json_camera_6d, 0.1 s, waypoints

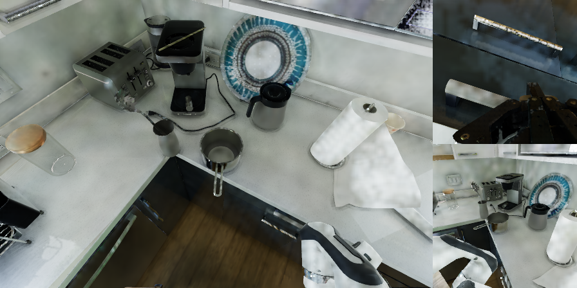R 433 395 756, 26 20 94, -96 -7 28, 0. Camera 763, 0 -56 -83
{"arm": {"position": [0.433, 0.395, 0.756], "rotation": [-0.122, 0.978, -0.169, -0.957, -0.071, 0.282], "gripper": 0.000}}

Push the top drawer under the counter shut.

{"arm": {"position": [0.441, 0.415, 0.721], "rotation": [-0.114, 0.985, -0.130, -0.953, -0.072, 0.295], "gripper": 0.002}}
